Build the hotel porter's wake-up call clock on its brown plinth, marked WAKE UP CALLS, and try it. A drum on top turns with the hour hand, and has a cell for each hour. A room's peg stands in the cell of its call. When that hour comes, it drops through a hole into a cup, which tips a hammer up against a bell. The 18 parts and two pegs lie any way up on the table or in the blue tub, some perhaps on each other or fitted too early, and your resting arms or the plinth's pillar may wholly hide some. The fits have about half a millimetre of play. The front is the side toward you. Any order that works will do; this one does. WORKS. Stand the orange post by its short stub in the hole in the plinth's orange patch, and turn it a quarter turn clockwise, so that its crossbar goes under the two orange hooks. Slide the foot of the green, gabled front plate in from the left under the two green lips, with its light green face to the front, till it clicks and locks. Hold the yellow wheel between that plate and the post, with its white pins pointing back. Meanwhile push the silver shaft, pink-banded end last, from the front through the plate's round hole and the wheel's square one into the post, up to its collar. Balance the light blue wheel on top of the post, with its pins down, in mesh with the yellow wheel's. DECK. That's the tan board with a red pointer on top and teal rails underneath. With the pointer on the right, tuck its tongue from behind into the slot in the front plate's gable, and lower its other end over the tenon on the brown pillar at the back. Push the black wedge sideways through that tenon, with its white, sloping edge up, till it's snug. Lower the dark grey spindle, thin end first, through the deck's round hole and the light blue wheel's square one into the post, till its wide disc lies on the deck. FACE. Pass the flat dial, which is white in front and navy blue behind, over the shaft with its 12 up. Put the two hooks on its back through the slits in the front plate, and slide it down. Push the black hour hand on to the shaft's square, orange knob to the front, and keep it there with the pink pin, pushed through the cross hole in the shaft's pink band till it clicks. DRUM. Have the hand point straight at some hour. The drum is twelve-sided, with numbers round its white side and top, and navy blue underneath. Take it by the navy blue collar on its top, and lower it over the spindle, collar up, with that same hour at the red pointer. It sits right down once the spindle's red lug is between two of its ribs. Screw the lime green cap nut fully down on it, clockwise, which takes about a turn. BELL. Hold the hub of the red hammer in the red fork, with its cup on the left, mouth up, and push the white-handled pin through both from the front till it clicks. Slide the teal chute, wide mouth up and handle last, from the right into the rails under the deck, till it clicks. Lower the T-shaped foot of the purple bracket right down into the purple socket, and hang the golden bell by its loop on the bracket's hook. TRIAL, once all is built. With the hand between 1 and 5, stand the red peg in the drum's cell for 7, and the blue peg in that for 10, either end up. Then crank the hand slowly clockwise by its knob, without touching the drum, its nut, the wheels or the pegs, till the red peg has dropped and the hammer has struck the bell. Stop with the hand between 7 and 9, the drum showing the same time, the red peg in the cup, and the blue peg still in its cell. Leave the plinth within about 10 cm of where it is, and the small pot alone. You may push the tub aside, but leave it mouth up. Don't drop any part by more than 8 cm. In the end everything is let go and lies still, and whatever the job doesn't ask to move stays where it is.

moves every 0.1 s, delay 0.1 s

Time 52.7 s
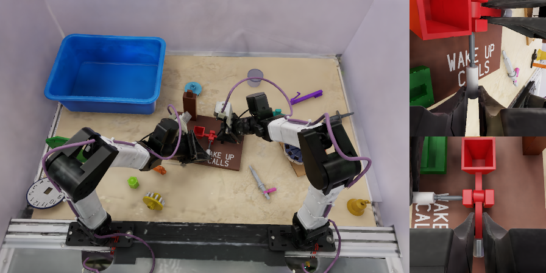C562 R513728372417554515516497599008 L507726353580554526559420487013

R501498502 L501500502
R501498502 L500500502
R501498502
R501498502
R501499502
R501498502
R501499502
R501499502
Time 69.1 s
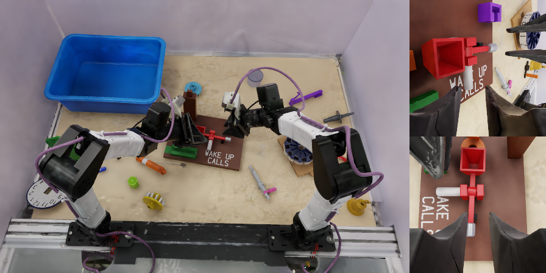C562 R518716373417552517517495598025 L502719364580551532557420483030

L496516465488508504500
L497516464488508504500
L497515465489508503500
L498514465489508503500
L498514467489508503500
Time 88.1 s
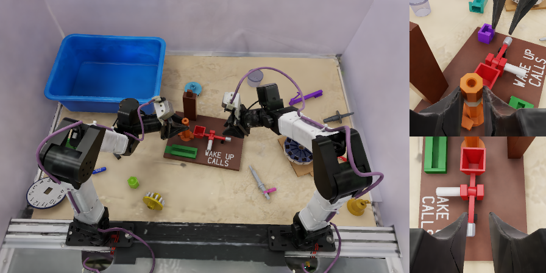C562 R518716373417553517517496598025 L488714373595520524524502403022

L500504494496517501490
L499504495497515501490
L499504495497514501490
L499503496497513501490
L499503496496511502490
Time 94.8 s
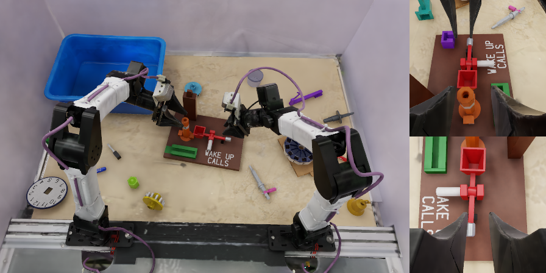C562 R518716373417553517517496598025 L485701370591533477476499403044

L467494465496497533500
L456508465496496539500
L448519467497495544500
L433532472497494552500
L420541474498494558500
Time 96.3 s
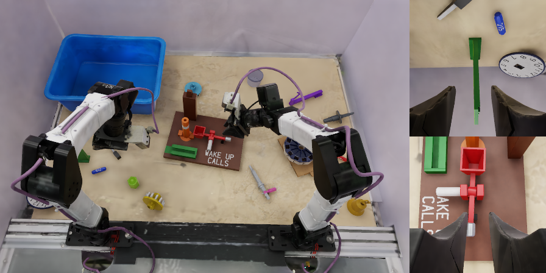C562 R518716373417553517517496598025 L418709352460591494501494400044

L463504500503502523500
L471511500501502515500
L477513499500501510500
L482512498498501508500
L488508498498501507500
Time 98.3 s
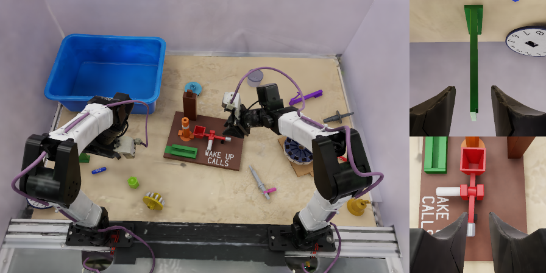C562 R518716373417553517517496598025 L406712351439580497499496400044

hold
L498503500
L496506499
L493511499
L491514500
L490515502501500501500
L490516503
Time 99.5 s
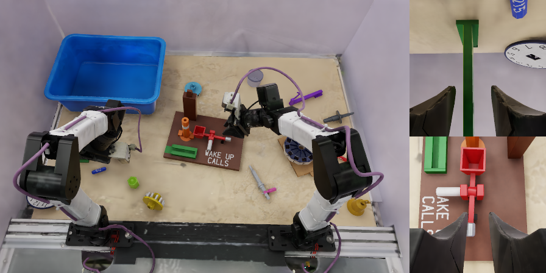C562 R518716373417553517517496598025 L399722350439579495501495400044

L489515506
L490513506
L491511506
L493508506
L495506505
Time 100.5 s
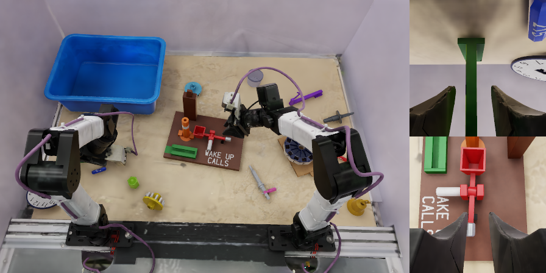C562 R518716373417553517517496598025 L395729351440580497500496400044

hold
hold
hold
L500500500500500500460
L500500500500500500460
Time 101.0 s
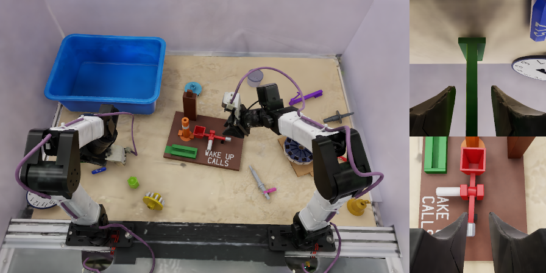C562 R518716373417553517517496598025 L395729351439579498500497400038

L500500500500500500469
L500500500500500500491
L500500500500500500491
L500500500500500500491
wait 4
L500494498498500500491
L500487495497499500491
L502474491497496500491
L503461490497493499491
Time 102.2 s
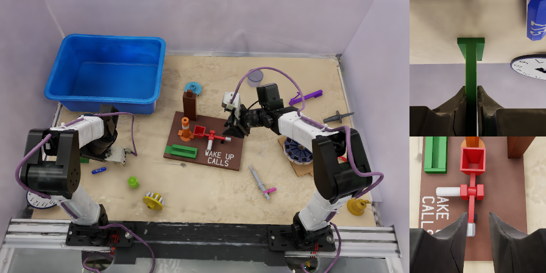C562 R518716373417553517517496598025 L395729351439579497500496400010

L511454489501480499491
L519452488505467498491
L530463483506454497491
L539475476504446496491
L543485473503444494491
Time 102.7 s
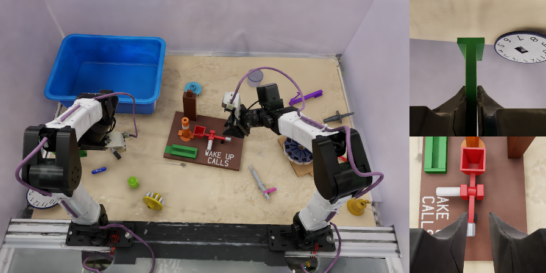C562 R518716373417553517517496598025 L397716350442580484522497402010

L543487472504444493491
L540485476505449493491
L537485480505454493491
L533486483503460494491
L529488485502464495491
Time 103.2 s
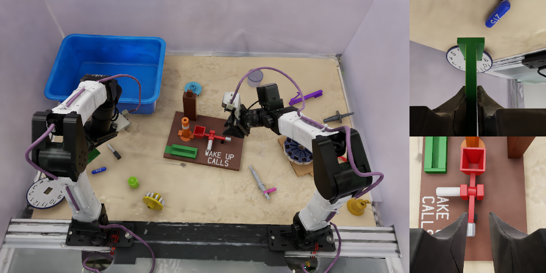C562 R518716373417553517517496598025 L412714347466586462574500432010

L526489488501467496491
L525489490501470496491
L523489492501472496491
L522489493501474496491
L521488494500475497491
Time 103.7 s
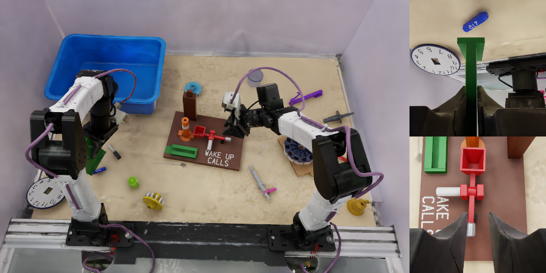C562 R518716373417553517517496598025 L418714346480589458590500457010

L522488494499476497491
L522488495499476496491
L522489495499476496491
L521489496499476496491
L522488497498476496491
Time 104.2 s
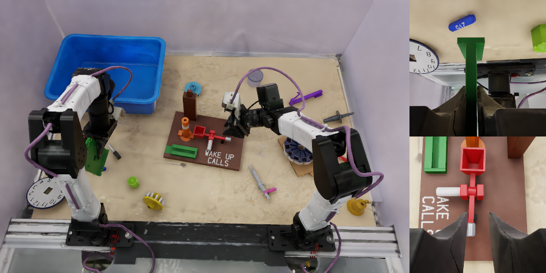C562 R518716373417553517517496598025 L422713346492590457598500482010

L523488498498476496491
L523488498498476496491
L523488498497476496491
L523488499497475495491
L523488500496475495491
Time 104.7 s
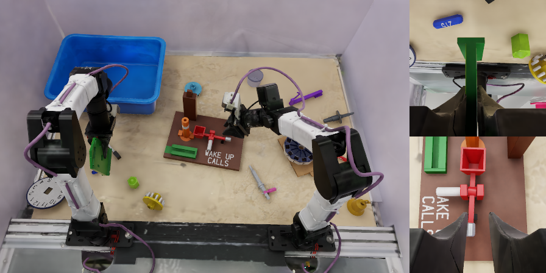C562 R518716373417553517517496598025 L426713347501590457600499502010

L523488501496476495491
L524487502495476495491
L525487502495475495491
L526487503495474495491
L526487504495474494491
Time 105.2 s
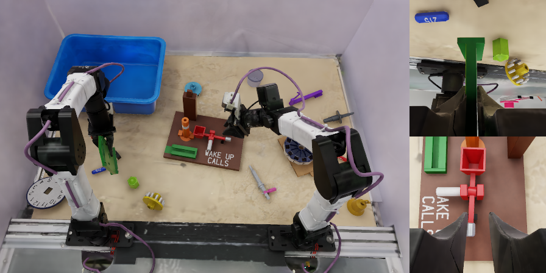C562 R518716373417553517517496598025 L431713349513590457596499527010

L528487506495472493491
L530487508495471493491
L533487512495467492491
L535488515495465491491
L539490521494460489491
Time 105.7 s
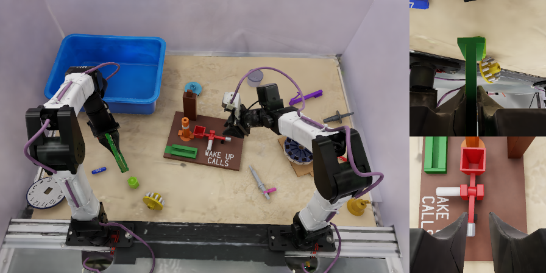C562 R518716373417553517517496598025 L436713351526588460585498552010

L542491525493456488491
L547493530493453487491
L550494533492450486491
L549495536494453487491
L547493539498456488491
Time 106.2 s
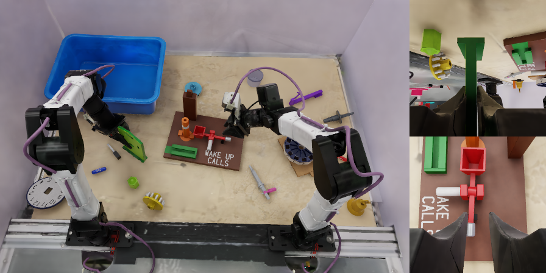C562 R518716373417553517517496598025 L445716360547584473553498585010

L542494535501465489491
L539495529504474490491
L532496519504483490491
L525499512503490490491
L520496507502493491491
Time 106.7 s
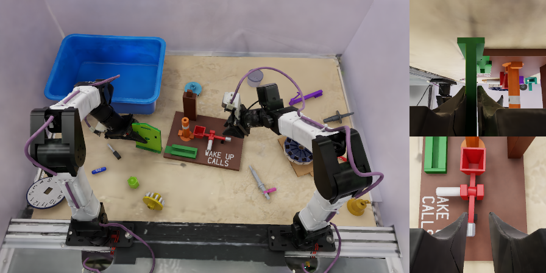C562 R518716373417553517517496598025 L453723367554583488522500597010

L518493504501496491491
L518489503501497491491
L518487502501498491491
L517486502500498491491
L517485501500498491491
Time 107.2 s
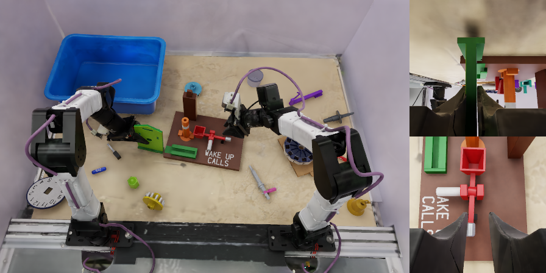C562 R518716373417553517517496598025 L453725368555583491520498598010

L517484501500498491491
L517484501500498491491
L515485501500499491491
L512487501500499492491
L511487501501499492491
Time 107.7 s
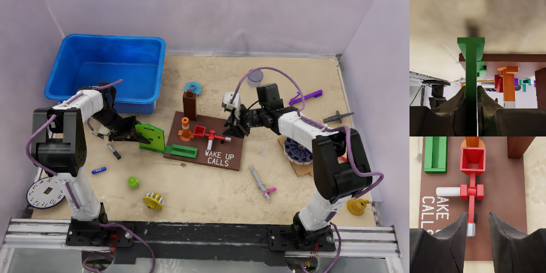C562 R518716373417553517517496598025 L454725368556582490519499598010

L511487501501499492491
L511487501501499493491
L511487501501499493491
L510488501501500493491
L510490500501500493491
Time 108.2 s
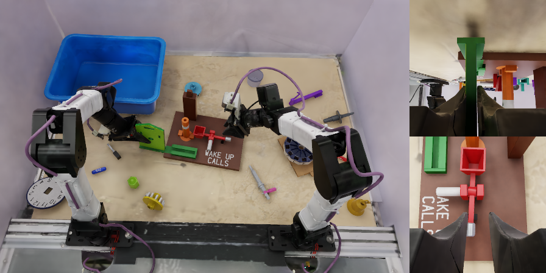C562 R518716373417553517517496598025 L455724368556582491517499599010

L509491500501501493491
L509491500501501493491
L509492500500501494491
L508493500500501494491
L508493500500501494491
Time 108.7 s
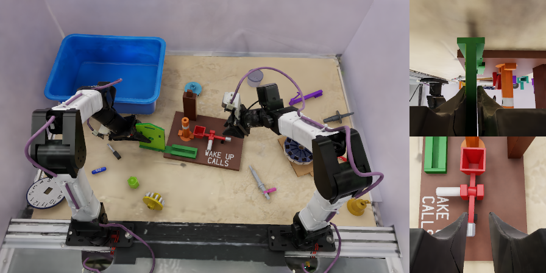C562 R518716373417553517517496598025 L455724369557582492517498599010

L508493500500501494491
L507494500500501495491
L507494500500500495491
L507494500500500495491
L506494500500500495491
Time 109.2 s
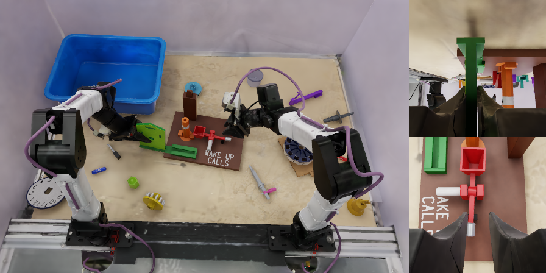C562 R518716373417553517517496598025 L456723368559580492517498599010

L501499500
L486510502500499508491
L480515503500499511491
L500500500500500500491
L500500500
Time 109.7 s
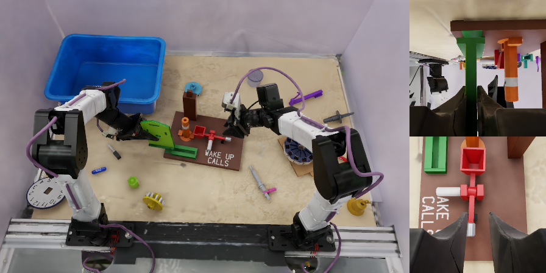C562 R518716373417553517517496598025 L462718368569572490518496598010

L502500499
L499503499
L497506499500501504491
L497507499500501505491
L496507499500501505491
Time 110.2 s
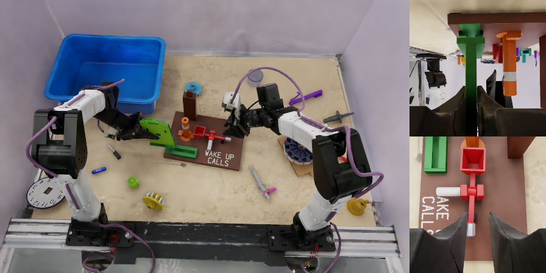C562 R518716373417553517517496598025 L463716368572569491517496598010

L492507500500501507491
L489508501501500508491
L486508501501500509491
L485507501501500510491
L485506501501500510491
L483506502501500510491
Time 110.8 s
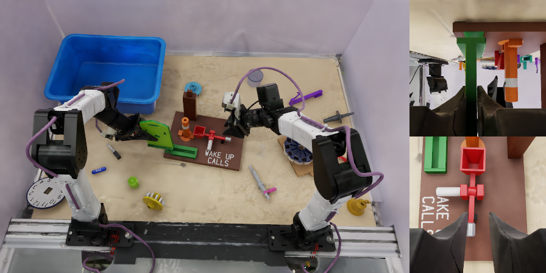C562 R518716373417553517517496598025 L461718367568573490518497598010

L484507504502500508491
L486509505502500507491
L489510505503500505491
L490511504502501504491
L491512504502501504491
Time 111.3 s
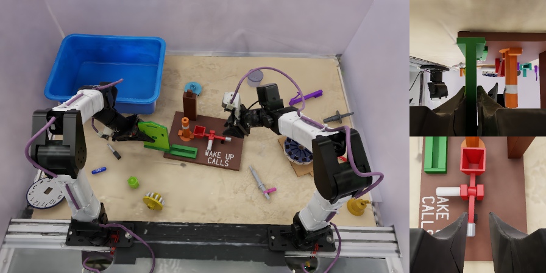C562 R518716373417553517517496598025 L459720367564576490518499598010

L491513504502500504491
L492513504502500504491
L492512503501500503491
L492512502500500503491
L493511501500500503491
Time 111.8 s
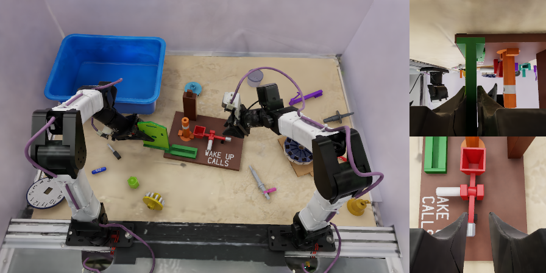C562 R518716373417553517517496598025 L458720368564576491518496598010

L493511501500500503491
L494511500
L496510499
L498508498
L500505497
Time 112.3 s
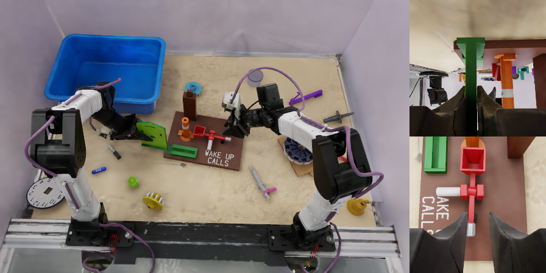C562 R518716373417553517517496598025 L457722369562578493518495598010

L500501498
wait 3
L499501499
L498503500
L498505500
L498507501
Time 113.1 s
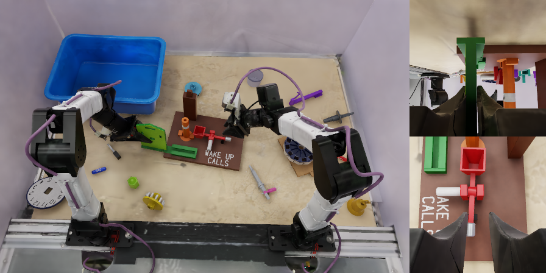C562 R518716373417553517517496598025 L456724368562578491518497598010

L503507500
L507507499
L509507499
L509507499
L508507498
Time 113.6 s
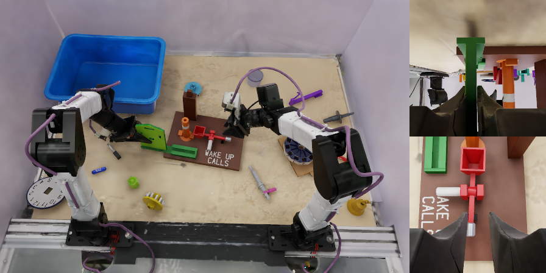C562 R518716373417553517517496598025 L456724368563577492517497598010

L508506498
L507506499
L506506499
L505506499499501503491
L505506499499501503491
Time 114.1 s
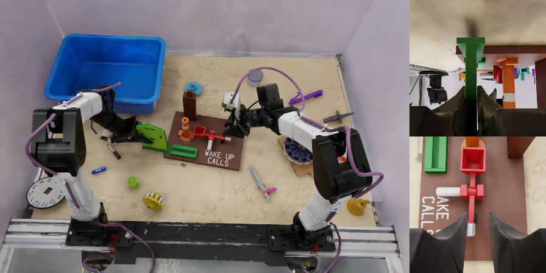C562 R518716373417553517517496598025 L457724368564576492517496599010

L504506499500501503491
L501506499
L499505500
L497505500
L497505500
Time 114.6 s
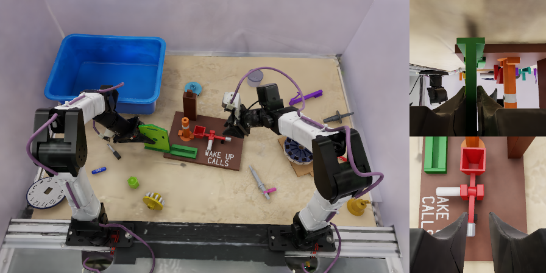C562 R518716373417553517517496598025 L459724368564576491517497598010

L497505500
L497505500
L497505500
L498505500
L498504500
L497505500
L498505500
L498506500500500503491
L501506500500500503491
L504506499500500503491
L507507499500501503491
L509507498500501503491
L507506498500501504491
L505506498500500504491
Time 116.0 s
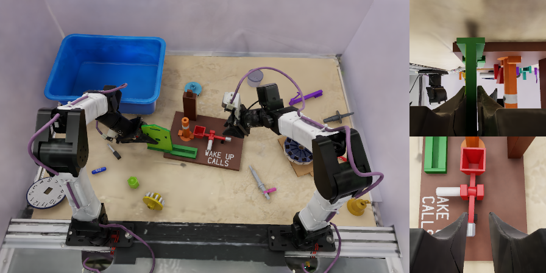C562 R518716373417553517517496598025 L461724368565576491518497598010

L501506498500500504491
L499506498500500504491
L498506499500500504491
L498506499500501504491
L498506499500501504491
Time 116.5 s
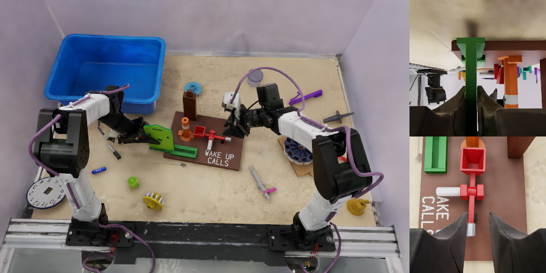C562 R518716373417553517517496598025 L463724367565576491517497598010

L498506499500501504491
L498506499500501504491
L498506499500501504491
L498506499500501504491
L498506499500501504491
L498506499500501504491
L498506499500501504491
L498506499500501504491
L498506499500501504491
L497507499500501504491
L500507498500501504491
L503507498500501504491
L504507497500501504491
L504507497500501504491
L501507498500501504491
L499507498500500504491
L498507498500501505491
L498507498500501505491
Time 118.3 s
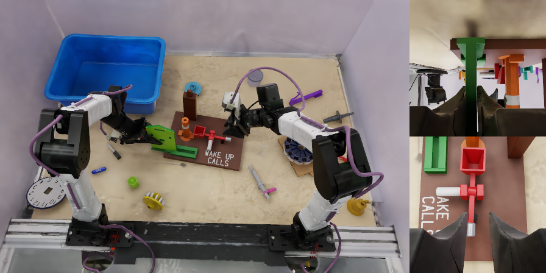C562 R518716373417553517517496598025 L465724367565575491517497598010

L498507498500501504491
L498507498500501504491
L497507498500501504491
L497507498500501505491
L497507498500501505491
L497507498500501504491
L497507498500501504491
L497507498500501505491
L497507498500501505491
L499507498500501505491
L501507497500501505491
L505508497500501505491
L508508496500501504491
L511508496500500504491
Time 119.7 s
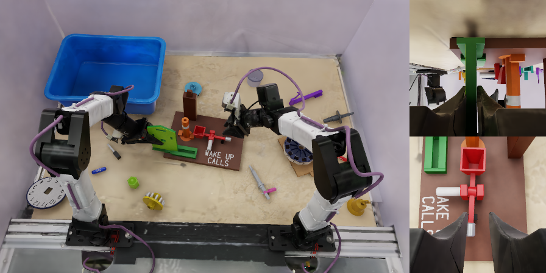C562 R518716373417553517517496598025 L466724367565576491518497598010

L513508495500500504491
L515508495500500505491
L515509495500501505491
L515509496500500505491
L514510496500500504491
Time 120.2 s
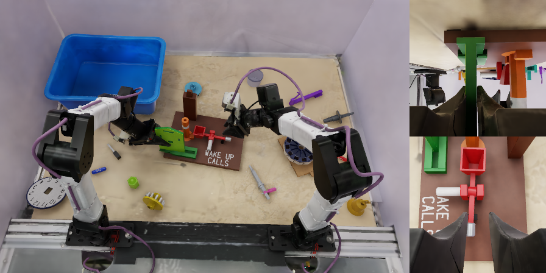C562 R518716373417553517517496598025 L472724366565576491518496598010

L515510495500500504491
L500500500500500500491
L500500500
L496500500
L496500500
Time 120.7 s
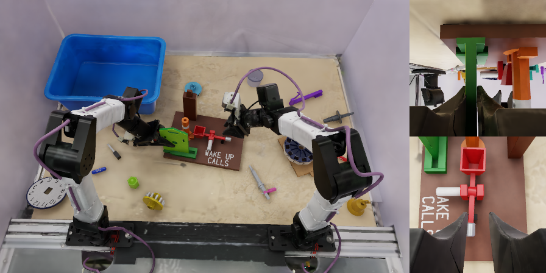C562 R518716373417553517517496598025 L475724365565576491518496598010

L495500501
L498501500
L501501499
L503501499
L505501498
L508501498
L509501498
L510501497
L509501498
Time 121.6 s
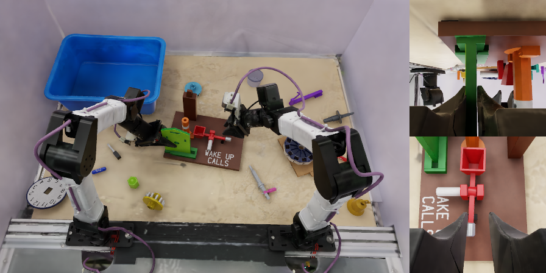C562 R518716373417553517517496598025 L477724365565575491518497598010

L508501498
L508501498
L509501498
L509501498
L507501498
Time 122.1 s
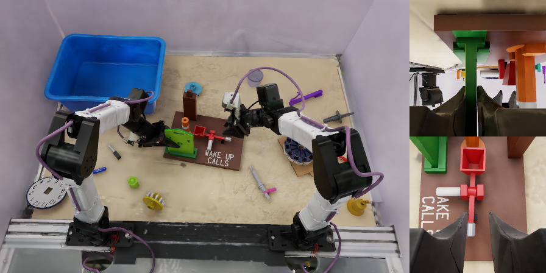C562 R518716373417553517517496598025 L480724364565575491518497598010

L504501499
L503501499
L503501499
L503501499
L503501499
L503501499
L503501499
L503501499
L503501499
L503501499
L503501499
L503501499
L500501499500500500526
L497501500500500500526
L497500500499500500524
